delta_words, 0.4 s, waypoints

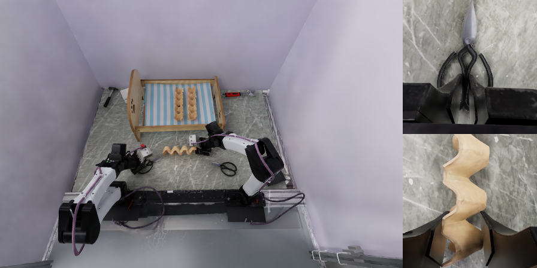R 40 939 450, -69 72 4, -12 -17 98, 42. L -243 956 360, 58 71 40, 57 -1 -82, 10. Camera 974, 5 86 51, 100 -6 0

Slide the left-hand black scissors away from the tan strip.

R left 1 away 1 tipaway 0 close 3 L left 13 up 8 near 7 cw 1 close 6
